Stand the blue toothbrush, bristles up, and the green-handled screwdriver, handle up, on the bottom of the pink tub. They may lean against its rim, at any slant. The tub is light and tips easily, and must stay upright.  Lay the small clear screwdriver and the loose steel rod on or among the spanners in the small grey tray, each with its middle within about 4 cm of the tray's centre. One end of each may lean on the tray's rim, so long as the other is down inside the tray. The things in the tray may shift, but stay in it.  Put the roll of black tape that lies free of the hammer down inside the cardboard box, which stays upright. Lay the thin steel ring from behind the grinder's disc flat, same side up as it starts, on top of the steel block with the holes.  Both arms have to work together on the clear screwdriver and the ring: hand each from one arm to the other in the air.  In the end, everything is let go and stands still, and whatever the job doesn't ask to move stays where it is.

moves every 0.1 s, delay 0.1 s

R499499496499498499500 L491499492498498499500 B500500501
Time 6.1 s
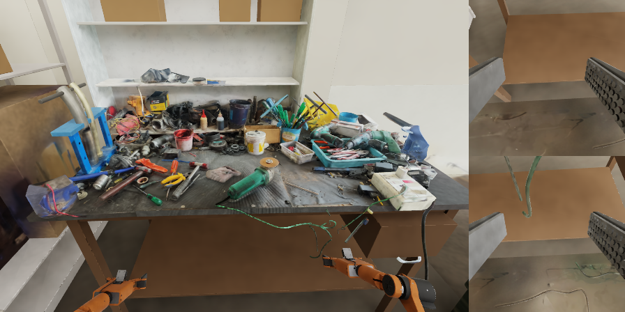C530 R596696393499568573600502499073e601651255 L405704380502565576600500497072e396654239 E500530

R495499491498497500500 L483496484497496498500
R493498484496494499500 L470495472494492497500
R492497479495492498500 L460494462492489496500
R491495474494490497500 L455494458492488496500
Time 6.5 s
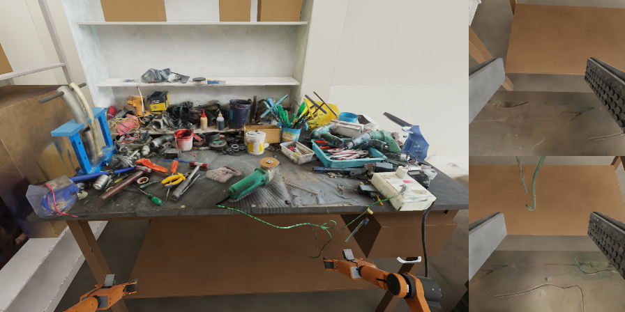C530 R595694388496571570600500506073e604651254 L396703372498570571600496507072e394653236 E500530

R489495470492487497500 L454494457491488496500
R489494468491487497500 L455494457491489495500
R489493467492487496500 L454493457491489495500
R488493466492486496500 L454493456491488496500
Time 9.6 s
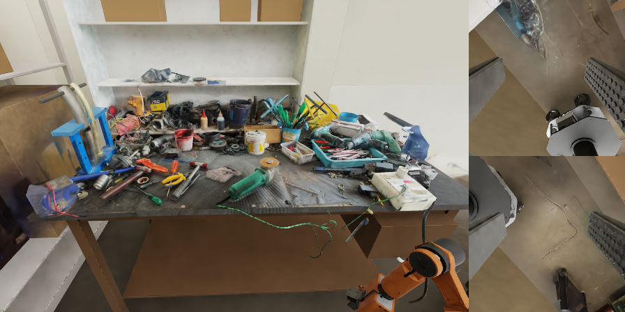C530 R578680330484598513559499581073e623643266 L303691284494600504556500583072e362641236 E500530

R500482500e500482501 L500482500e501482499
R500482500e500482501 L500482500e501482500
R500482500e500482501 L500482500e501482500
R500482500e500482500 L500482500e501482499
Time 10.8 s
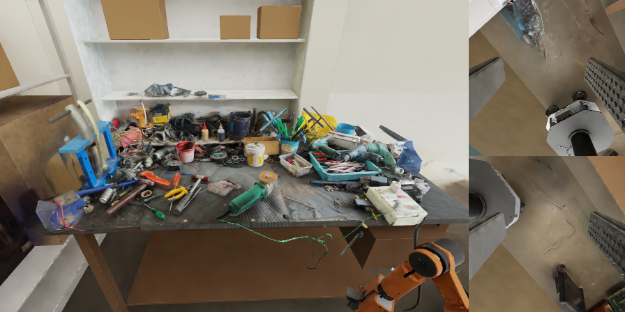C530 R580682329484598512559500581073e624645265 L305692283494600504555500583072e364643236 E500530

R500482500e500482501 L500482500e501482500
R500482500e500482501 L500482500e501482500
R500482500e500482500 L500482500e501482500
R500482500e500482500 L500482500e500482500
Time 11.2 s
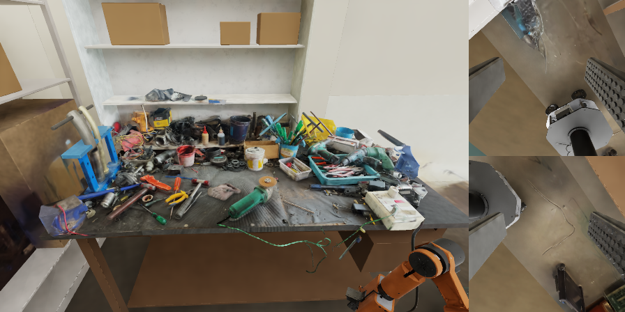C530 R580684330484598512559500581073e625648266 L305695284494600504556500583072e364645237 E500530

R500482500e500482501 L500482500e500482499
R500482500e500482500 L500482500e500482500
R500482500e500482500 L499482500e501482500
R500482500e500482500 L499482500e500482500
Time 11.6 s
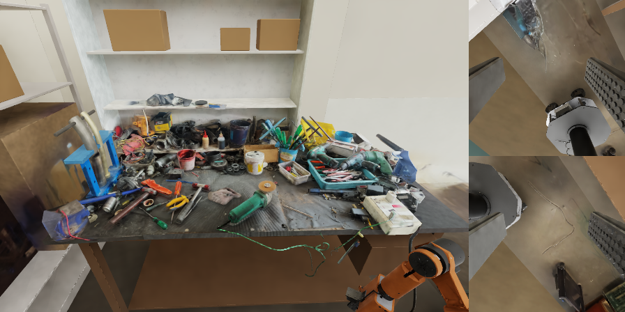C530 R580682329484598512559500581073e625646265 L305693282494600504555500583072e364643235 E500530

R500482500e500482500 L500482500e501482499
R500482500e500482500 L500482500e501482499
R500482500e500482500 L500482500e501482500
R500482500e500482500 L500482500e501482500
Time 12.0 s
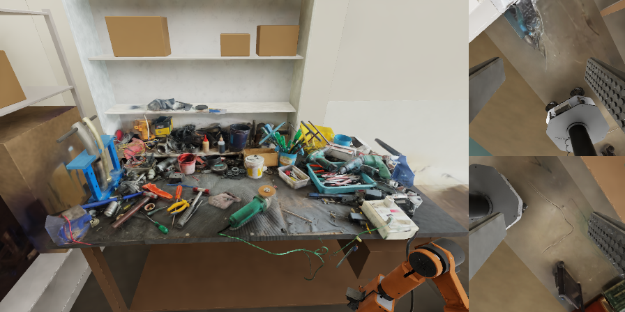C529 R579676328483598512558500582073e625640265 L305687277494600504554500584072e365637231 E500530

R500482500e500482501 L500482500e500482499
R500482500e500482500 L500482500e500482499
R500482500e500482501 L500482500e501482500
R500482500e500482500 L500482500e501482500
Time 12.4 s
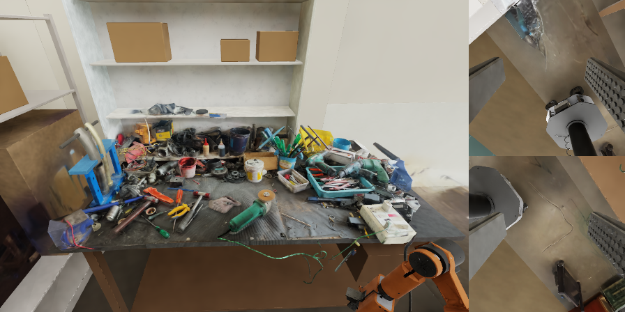C531 R578685328484598512559500581073e623649265 L303696281494600504555500583072e362647234 E500530

R500482500e500482500 L500482500e500482500
R500482500e500482501 L500482499e500482500
R500482500e500482500 L500482499e500482500
R500482500e500482500 L500482500e500482500
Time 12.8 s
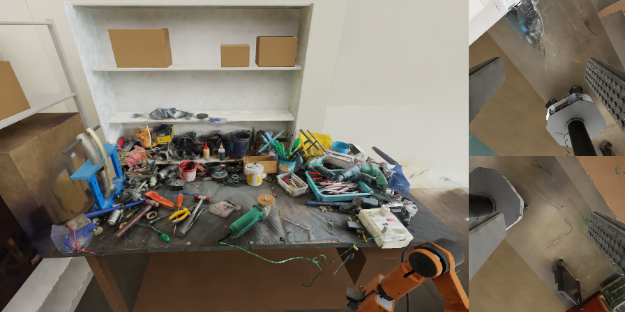C530 R577684330484598512559500581073e622647266 L302694284494600504555500583072e361645237 E500530

R500482500e500482500 L499482500e500482500
R500482500e500482500 L499482500e500482500
R500482500e500482500 L500481500e500482500
R500482500e500482500 L500482500e500482499
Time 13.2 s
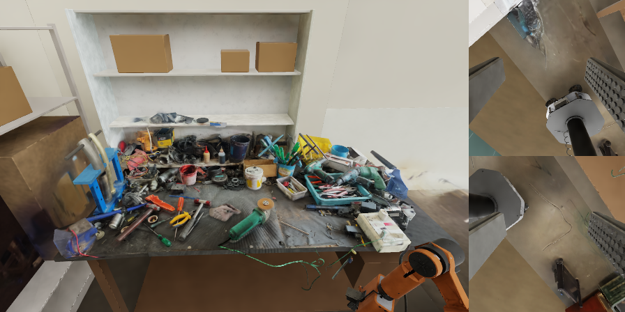C531 R576686326484598513560500580073e620650261 L301697284494600504557500582072e359648235 E500530

R500484500e500485500 L500485500e501485499
R500491500e500492500 L500491500e501492500
R500498500e499496498 L500498500e502496500
Re499496497 Le503497499
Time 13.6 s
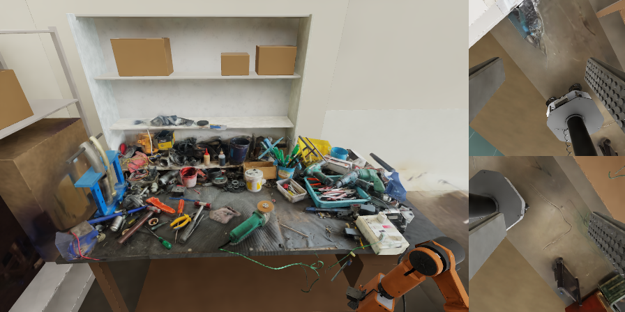C530 R579681332483598512558500582073e624646269 L305692283494600504555500584072e364643236 E501531

Re500496497 Le503497499
Re500496498 Le502496499
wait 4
E540570
E540570
E516529
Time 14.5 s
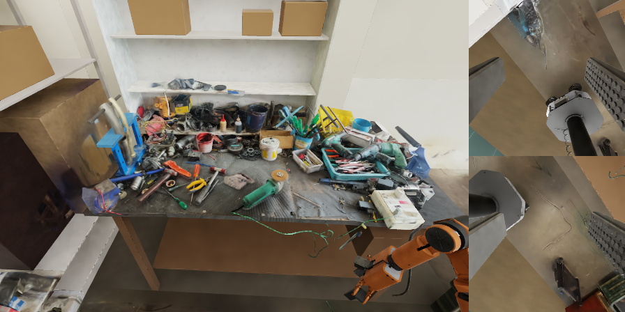C538 R587679322484598514565500576073e627643255 L310690297494600505562500578072e365641246 E505539

hold
hold
B505499497
B510498493
B515498490
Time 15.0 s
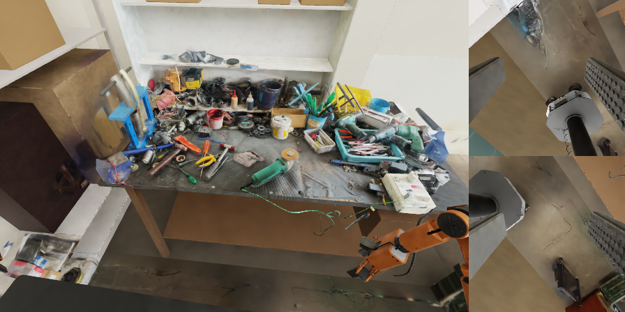C544 R591679318485598514568500573073e628643250 L313690306494600505565500576072e365641253 E508544

B518497489
B520496488
B520496488
B520495487
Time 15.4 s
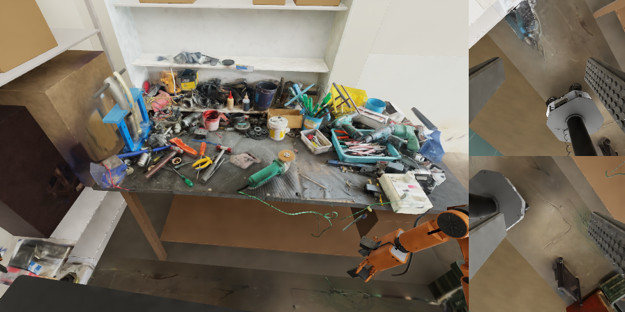C544 R591680317485598515570500572073e626645248 L313691310495600505567500574072e364642255 E508544

B520495487
B520495487
B520495487
B520496487
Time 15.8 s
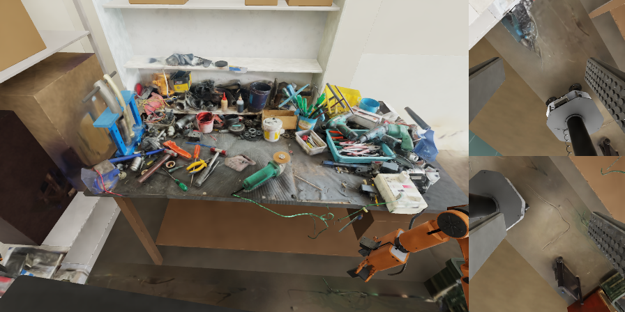C544 R591678317485598514570500572073e627642249 L313689310495600505567500574072e364640255 E508544

B520496487
B520496488
B521496488
B521495487
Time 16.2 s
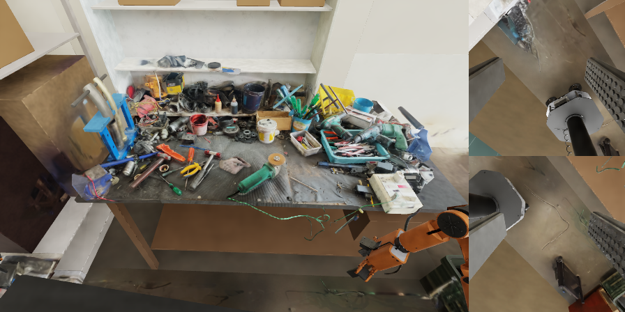C544 R594680315485598515570500572073e630644246 L316691308495600505567500574072e367642253 E508544

B521495487
B520495487
B520496487
B520496487
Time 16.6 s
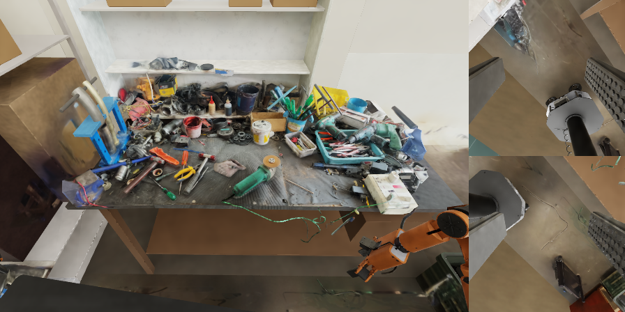C544 R591680315485598514569500572073e627644246 L313691307495600505567500575072e364642252 E508544

B520496487
B520496488
B520495488
B520495487
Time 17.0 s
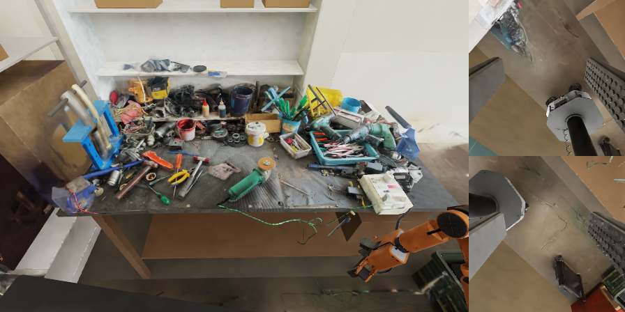C543 R591677318485598514570500572073e626641249 L312688311495600505567500574072e363639256 E508544

B520495487
B521496487
B521496487
B521496487
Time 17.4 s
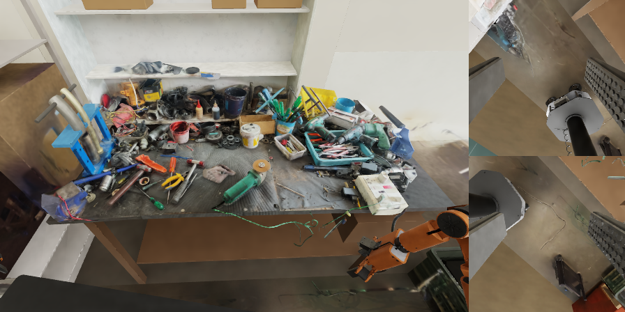C544 R591679315485598515570500571073e626644246 L313690309495600505567500574072e364641254 E508544

B520496487
B520496488
B520496488
B520496487
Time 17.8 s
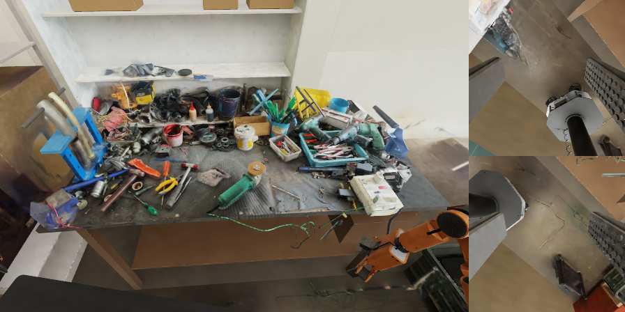C544 R594679315485598514569500572073e630644246 L315690307495600505567500575072e367641252 E508544

B520495487
B521495487
B521495487
B521496487
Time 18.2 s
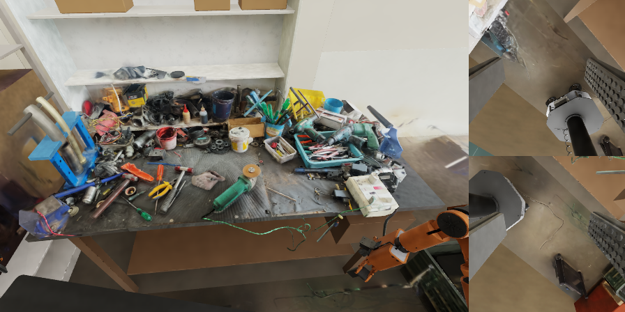C543 R589677317485598514569500572073e625642249 L311688309495600505566500575072e362639254 E508544

B520496487
B520496487
B520496488
B520496488
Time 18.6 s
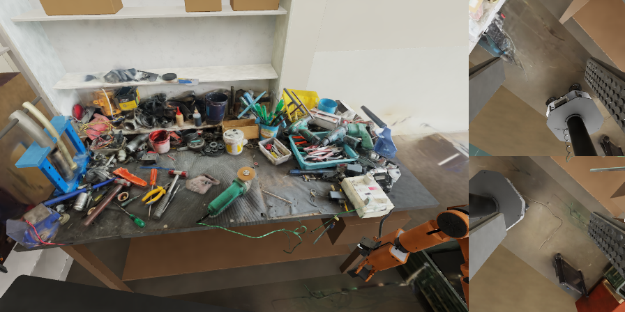C544 R592677316485598514569500572073e628642248 L313688306495600505566500575072e365639252 E508544

B520496488
B520496487
B521496487
B521496487
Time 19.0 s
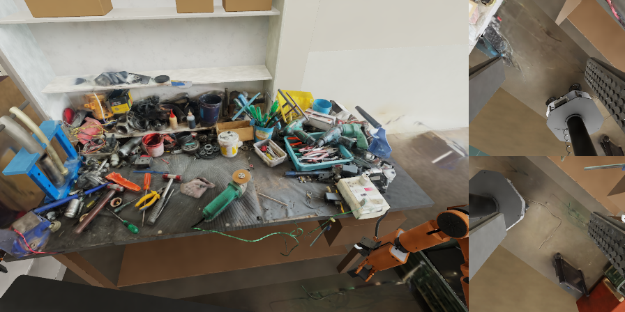C545 R592679317485598514569500572073e628643249 L314690307495600505566500575072e366641252 E508544

B521496487
B521496487
B520496487
B520496487
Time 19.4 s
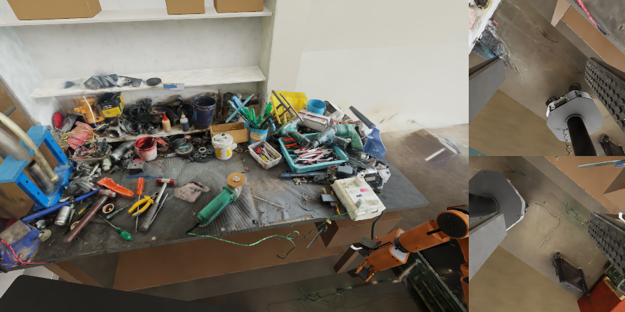C544 R594676319485598514569500573073e631640250 L316687307494600505566500575072e368638253 E508544

B520495487
B520495487
B521496487
B521496487
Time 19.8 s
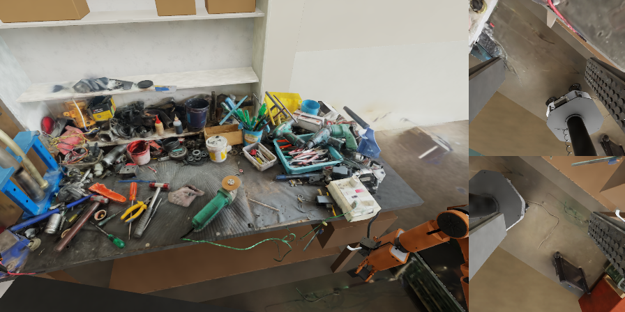C544 R594676316485598514570500572073e630641247 L316687308495600505567500574072e367638253 E508544

B521496487
B521496487
B520496488
B520496488
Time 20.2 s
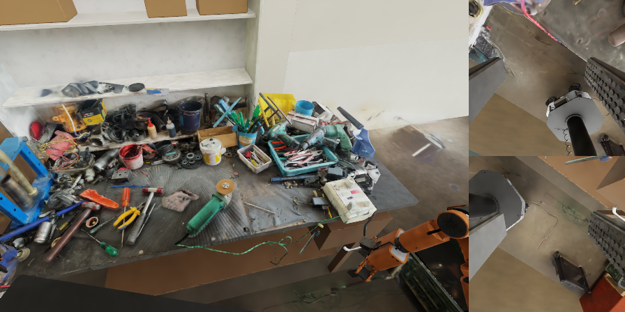C543 R587677317485598514569500572073e623642248 L309688309495600505566500575072e360639254 E508544

B520496487
B520496487
B521496487
B521496487
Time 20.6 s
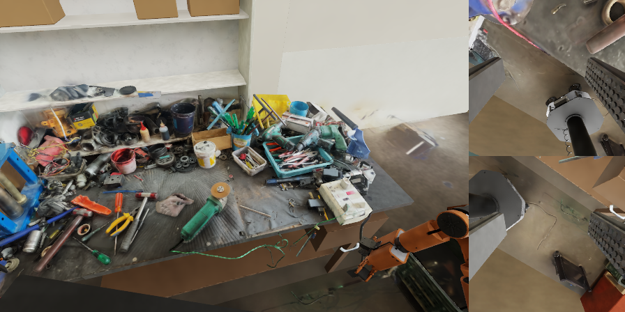C544 R591676312485598514569500572073e627641243 L313687303495600505566500575072e365638248 E508544

B521496487
B521496487
B520496487
B520496488
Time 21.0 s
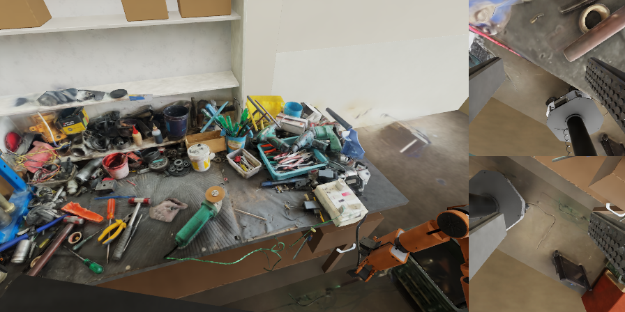C544 R592679316485598515570500572073e627644247 L313690309495600505567500574072e364641254 E508544

B520496488
B520496487
B521496487
B521496487
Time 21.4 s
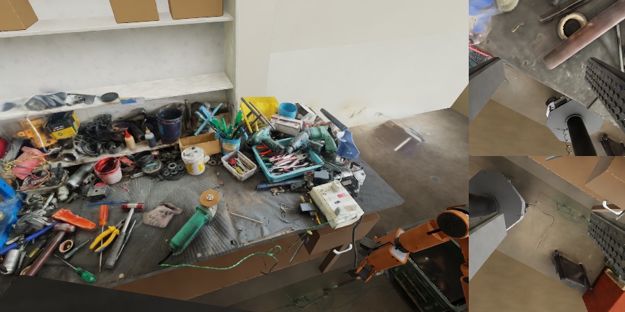C544 R593679316485598514569500572073e629644248 L314690307495600505566500575072e366641253 E508544

B521496487
B521496487
B520496487
B520496488
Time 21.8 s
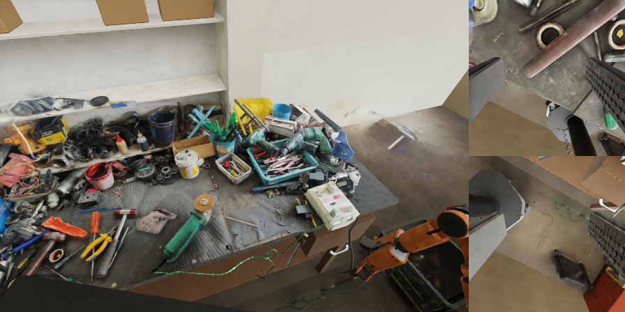C544 R590674320485598514569500572073e626639252 L312685312495600505566500575072e363636257 E508544

B520496488
B521496488
B521496487
B521496487
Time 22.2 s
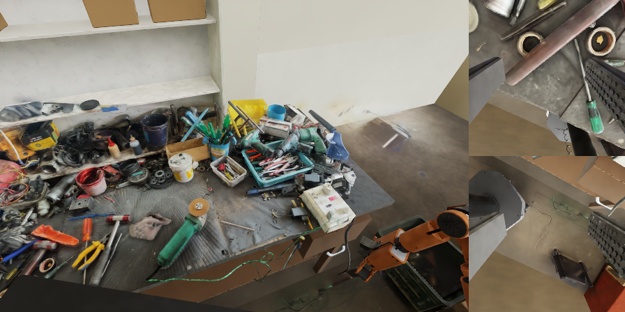C544 R590677316485598514569500572073e626641247 L312688308495600505566500575072e363639253 E508544

B521496487
B521496487
B520497487
B520497487
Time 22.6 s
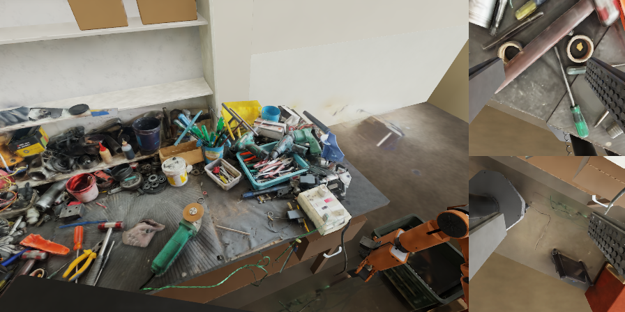C543 R590679318485598514569500572073e626643250 L312690310495600505566500575072e363641255 E508544

B520497487
B520496487
B521496487
B521496488
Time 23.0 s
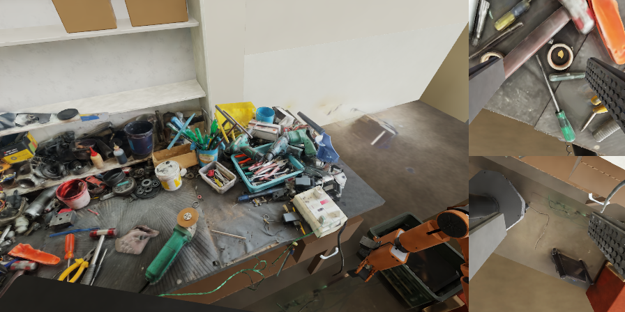C543 R594678317485598515570500572073e629642248 L315689310495600505567500574072e366640255 E508544

B521496488
B521496487
B521496487
B521496487
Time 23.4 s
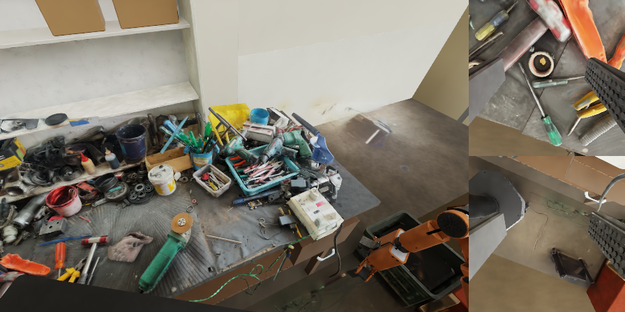C544 R594678316485598514570500572073e630642247 L316688308495600505567500575072e367640253 E508544

B521496487
B520497487
B520497487
B520497487
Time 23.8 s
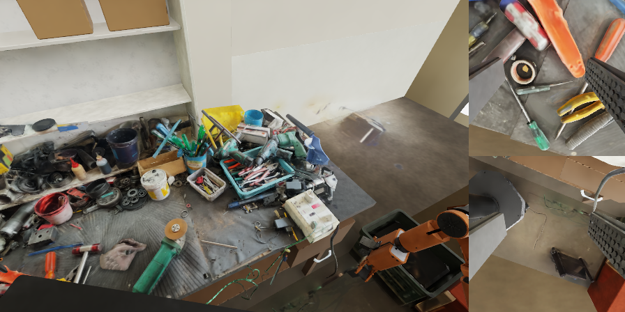C544 R590678317485598514569500572073e626643249 L312689308495600505566500575072e363640253 E508544

B520496487
B521496487
B521496488
B521496488
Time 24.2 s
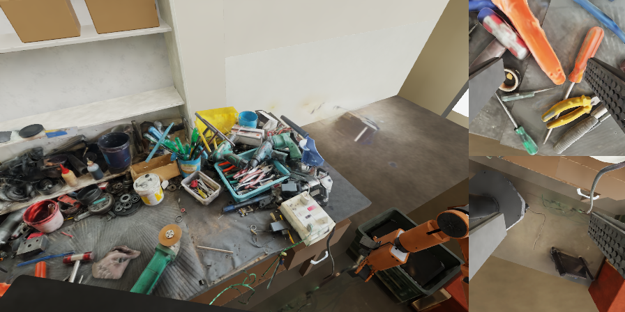C544 R592679314485598514569500572073e628643246 L314690306495600505567500575072e365641251 E508544

B521497487
B521497487
B521497487
B521496487
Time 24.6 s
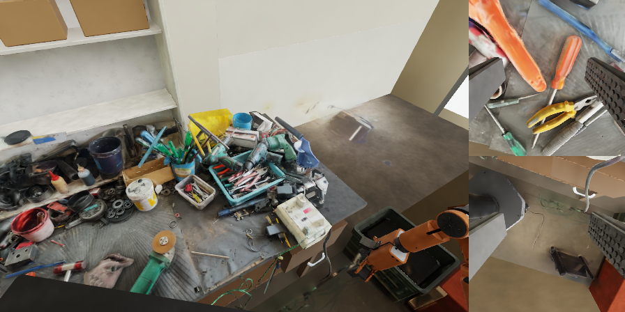C544 R594679314485598514570500572073e630644245 L316690306495600505567500575072e367641251 E508544

B520496487
B520496487
B520497488
B520497488
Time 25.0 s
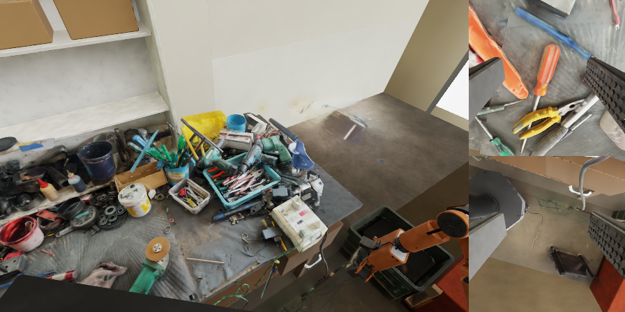C544 R591678316485598514569500572073e628643247 L313689306494600505566500575072e365640251 E508544

B521497488
B521496487
B521496487
B521496487
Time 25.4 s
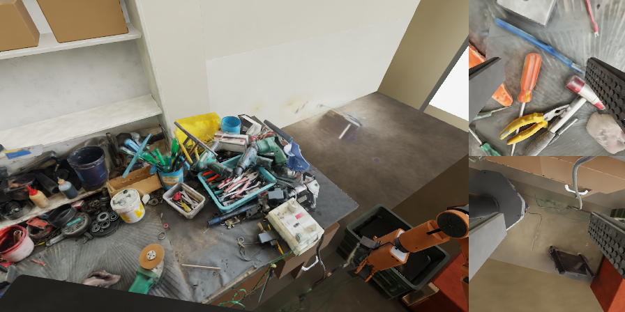C544 R593678319485598514569500572073e629643250 L314689310495600505566500575072e366640256 E508544

B521497487
B521497487
B521497487
B521497487
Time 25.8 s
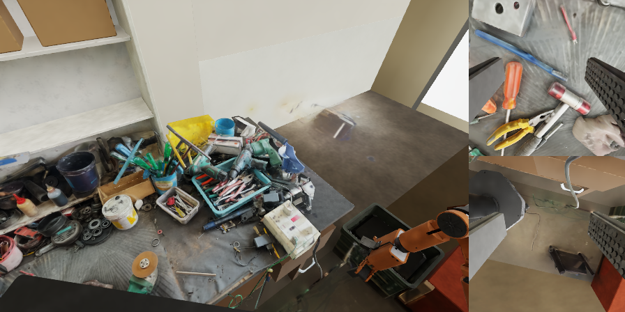C544 R593678317485598514569500572073e629643248 L315689308495600505566500575072e366640253 E508544

B520496487
B520496487
B520496488
B516498491
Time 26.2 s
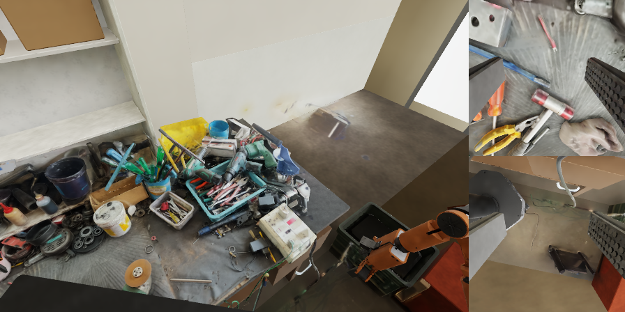C543 R590676318486598515570500571073e625640249 L311687313495600505567500574072e362638258 E508544

B511499495
B506499497
hold
hold
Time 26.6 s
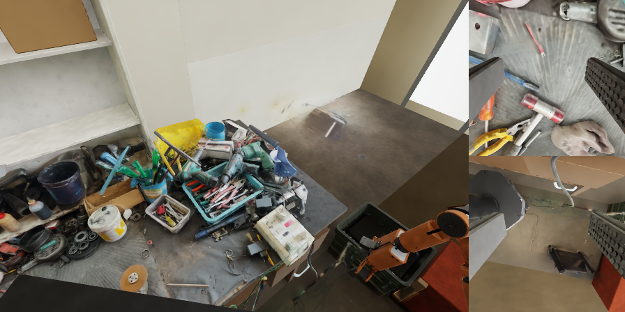C544 R592677314485598514569500572073e628642245 L313688305495600505566500575072e365639250 E508544

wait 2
L498499487500498500500
L495500473500496500500
L491501453500492500500
L489502439500489500500
